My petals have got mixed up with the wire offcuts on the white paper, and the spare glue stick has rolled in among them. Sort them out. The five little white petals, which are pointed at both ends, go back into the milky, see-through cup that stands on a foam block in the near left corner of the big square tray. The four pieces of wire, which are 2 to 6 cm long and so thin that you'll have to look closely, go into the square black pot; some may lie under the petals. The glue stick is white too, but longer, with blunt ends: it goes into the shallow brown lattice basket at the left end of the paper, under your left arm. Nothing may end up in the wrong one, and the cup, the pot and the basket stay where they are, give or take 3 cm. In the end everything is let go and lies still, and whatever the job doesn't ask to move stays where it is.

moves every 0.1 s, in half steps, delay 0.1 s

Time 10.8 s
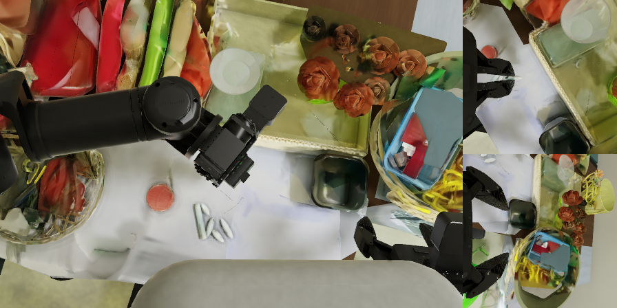C579 R570696260506582558599501489093e553645149 L498712286505600504578499438006e418632276

L503452583507474495495
L502466579505478495495
L501476571503478495495e496466523
L501486547504486497495e496468521
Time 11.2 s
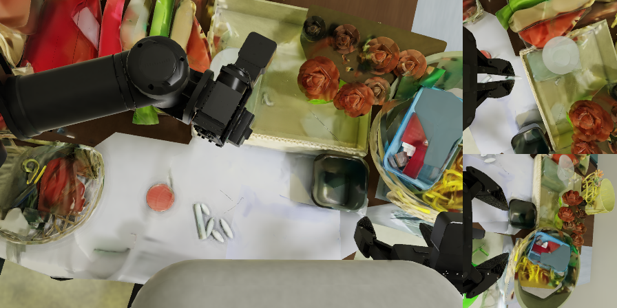C579 R570696260506582558599501489093e553645149 L499703302507599509588498453006e417626280

L497494547504488499495
L500498557504482497495
L504494575505478495495
L506494546503488495495
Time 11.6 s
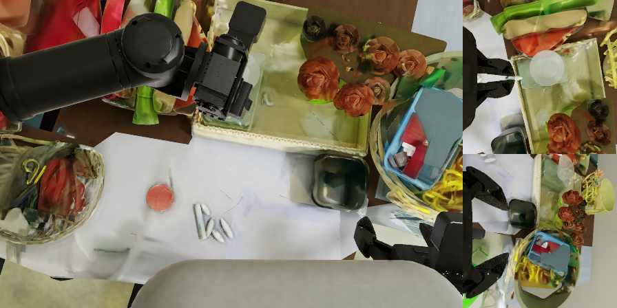C579 R570696260506582558599501489093e553645149 L499702313508599513593497464006e417622283

L504496546502488498495e509482515
L507500560503482495495e515480517
L502498577506478497495
L500502545502488500495
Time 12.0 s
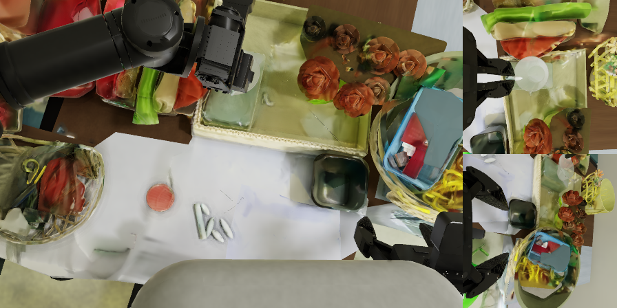C579 R570696260506582558599501489093e553645149 L500701323509598516596495473006e419620285

L504526532500496498495
L506550533500498498495
L498556535500496502495
L501550518
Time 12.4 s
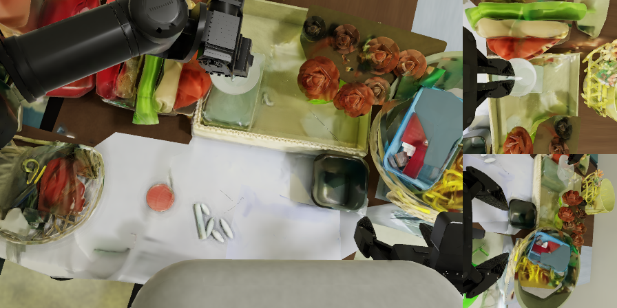C579 R570696260506582558599501489093e553645149 L500707333509598518598494479006e424620286

L501546504
L499536496500500500514
L499526494498500500513
L501512496498500500511
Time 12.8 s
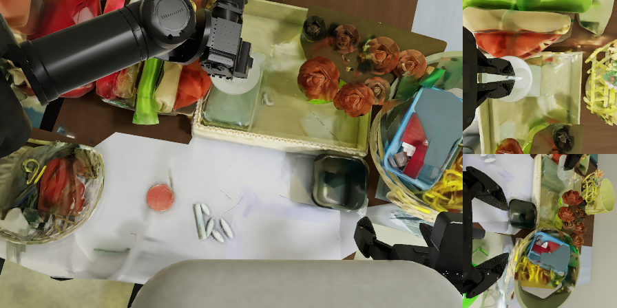C579 R570696260506582558599501489093e553645149 L500714335509598518598495480011e427622286

L502506498
L501484494
L498462490
L496440491502500498505
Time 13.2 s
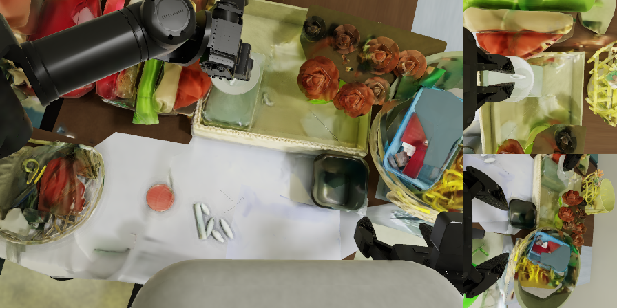C579 R570696260506582558599501489093e553645149 L500713334508598517598495480018e426622286

L495428493502500498505
L496424489
L498422490
L496424491
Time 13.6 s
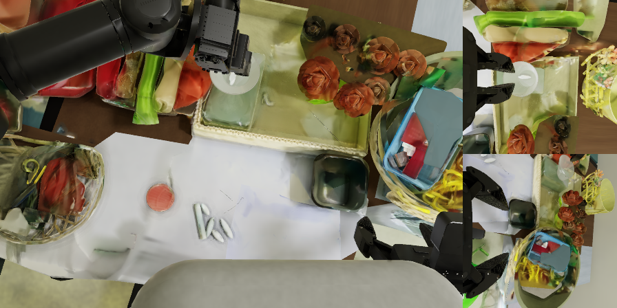C579 R570696260506582558599501489093e553645149 L498699331509598517598495480023e420618286

L496424491
L499454496
L502484502e495484505
Le497488505
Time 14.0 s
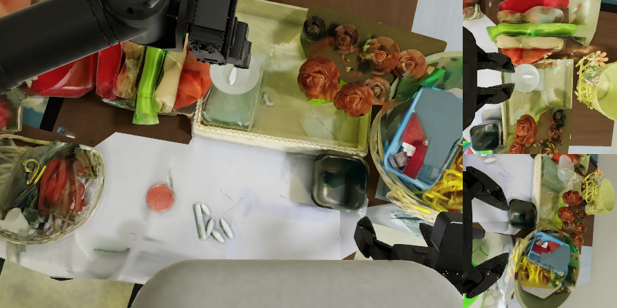C579 R570696260506582558599501489093e553645149 L498687330509598518598494480023e417615287

hold
hold
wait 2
L501504496e500502500
L504510491500496500500e502504498
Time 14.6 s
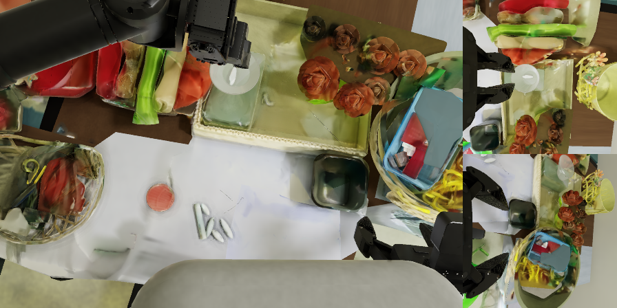C579 R570696260506582558599501489093e553645149 L498687330509598518598494480023e416613287

L509522482498494500500e504508497
L513532471496492501500e506512497
L517538462496490501500e507516497
L521544451496488501500e507518495
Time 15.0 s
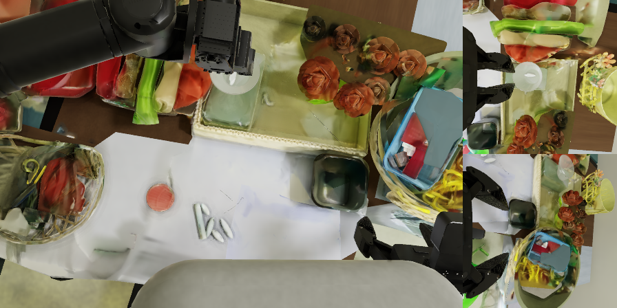C579 R570696260506582558599501489093e553645149 L500692327508598517599494486023e417615287

L522550443496486501500e509520492
L522556433494486499500e508524490
L521558425494484499500e508526490
L515556418494482501500e510526488
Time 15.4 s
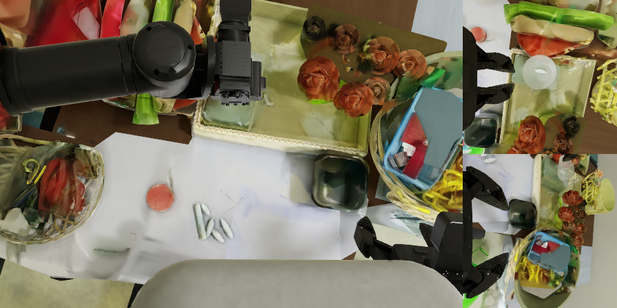C579 R570696260506582558599501489093e553645149 L504701316507599516600493499023e419619285

L514554410492482499500e510528488
L509554405492482499500e510528486
L504550404492482499500e509528484
L499544398492482499500e509528484
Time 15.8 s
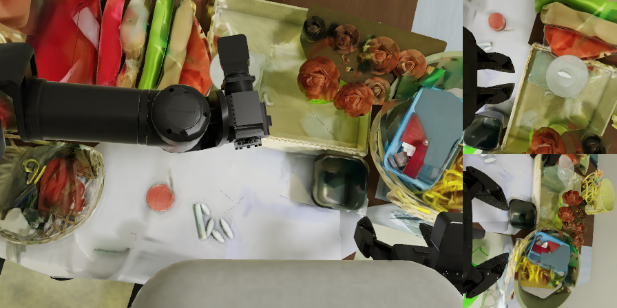C579 R570696260506582558599501489093e553645149 L506710302506599513599493513023e420624283

L493540399492480501500e509526484
L489536398490480502500e509526484
L486530401490482502500e507524482
L481524408492482501500e505522483
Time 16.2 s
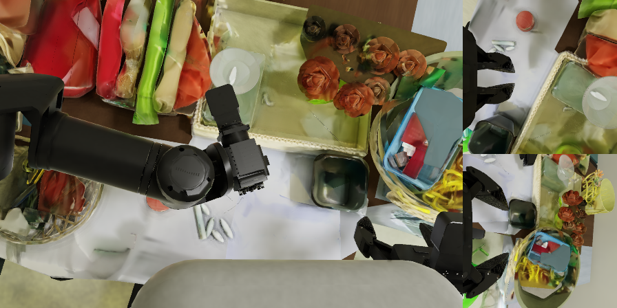C579 R570696260506582558599501489093e553645149 L504719281503600508595494531023e422629279

L478518413492482501500e505520485
L477514419492484501500e505518485
L479510429494486501500e506516487
L480508439494488503500e506514489
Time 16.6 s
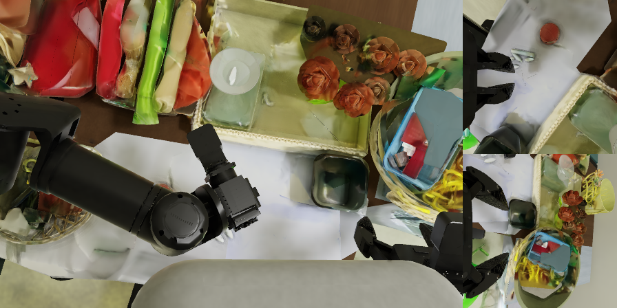C579 R570696260506582558599501489093e553645149 L500722267502600504590497543023e423633277

L482506448494492503500e504512489
L487504462496494501500e501508492
L492502477e499504496
L498500488e502502498
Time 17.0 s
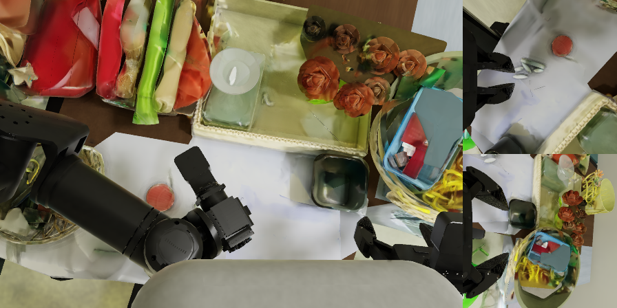C579 R570696260506582558599501489093e553645149 L496723257500600501586499551023e423635275

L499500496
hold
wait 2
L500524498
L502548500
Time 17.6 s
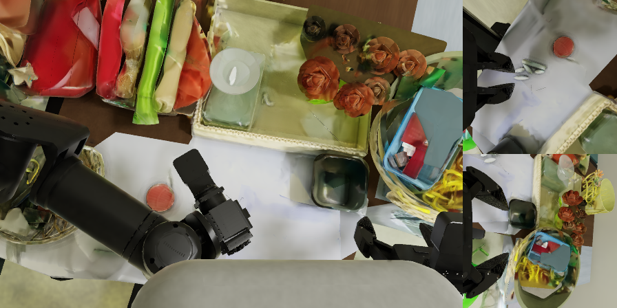C579 R570696260506582558599501489093e553645149 L496724256501600501586499550023e423636274

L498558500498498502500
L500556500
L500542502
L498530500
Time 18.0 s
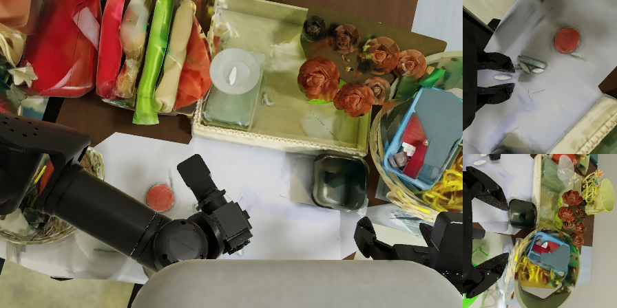C579 R570696260506582558599501489093e553645149 L496735255500600500586500551023e424639271

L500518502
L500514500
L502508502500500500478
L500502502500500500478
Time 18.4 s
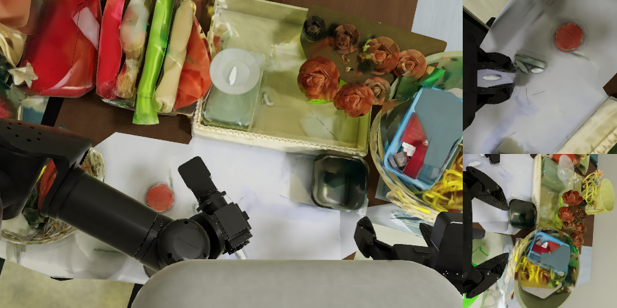C579 R570696260506582558599501489093e553645149 L496738255500600500586500551023e424640270

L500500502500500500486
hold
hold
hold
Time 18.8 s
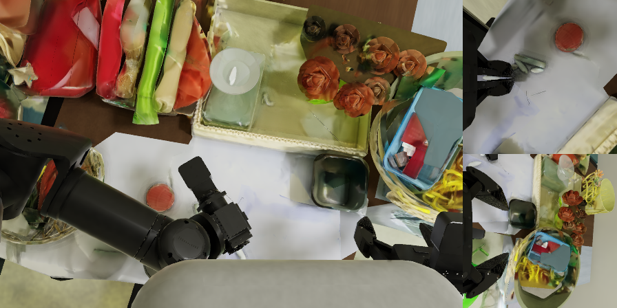C579 R570696260506582558599501489093e553645149 L496738255500600500586500551000e424640270

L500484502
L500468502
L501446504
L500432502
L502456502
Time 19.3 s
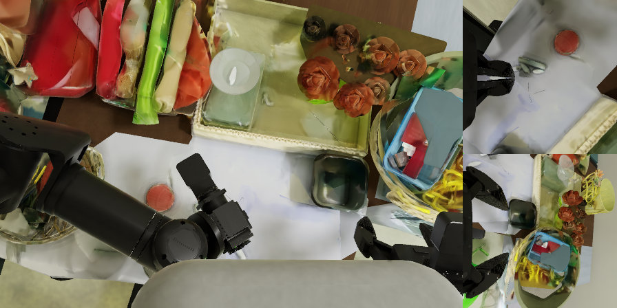C579 R570696260506582558599501489093e553645149 L496730256500600500586500551000e424638272

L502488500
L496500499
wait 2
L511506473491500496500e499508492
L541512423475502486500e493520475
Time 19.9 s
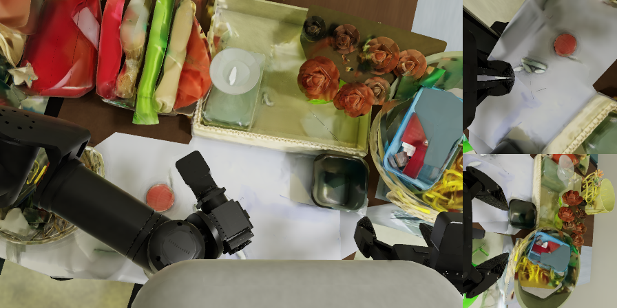C579 R570696260506582558599501489093e553645149 L496727256500600500586500551000e423637273

L549508412470500483500e490524467
L526502454484498491500e494514481
L507500495
hold
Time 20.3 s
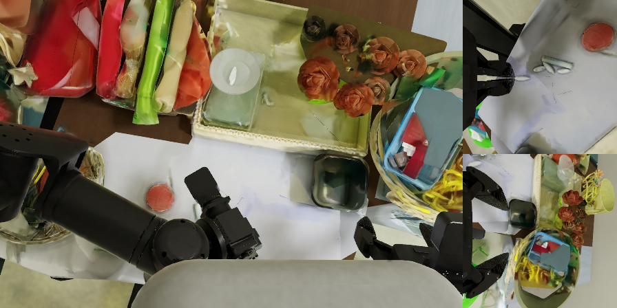C579 R570696260506582558599501489093e553645149 L503728242509598485587500550000e422640269

hold
hold
L498528502500500500519
L498554502500500500519
L496548501500500500517
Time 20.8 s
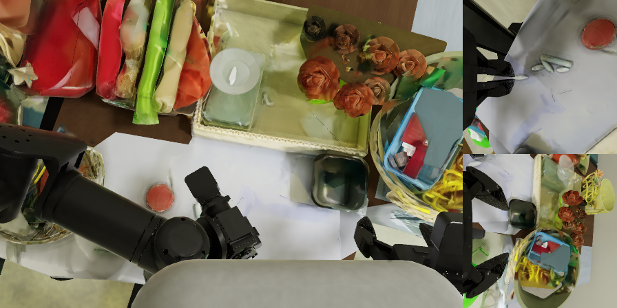C579 R570696260506582558599501489093e553645149 L504730243509598485587499550003e422640268

L500530498500500500507
L502518498
L504512497
L504506497498500500481
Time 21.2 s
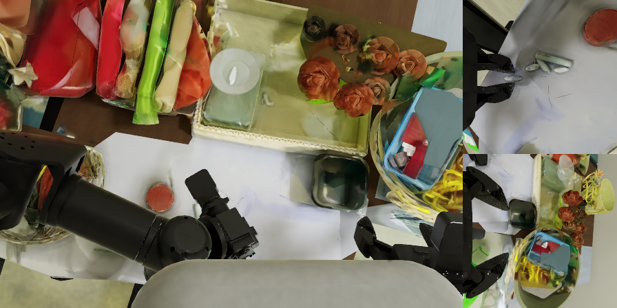C579 R570696260506582558599501489093e553645149 L503738243509598485586500550020e423642266

L502502500500500500481
L502500500500500500488
L502500498500500500495
L502500498500500500495
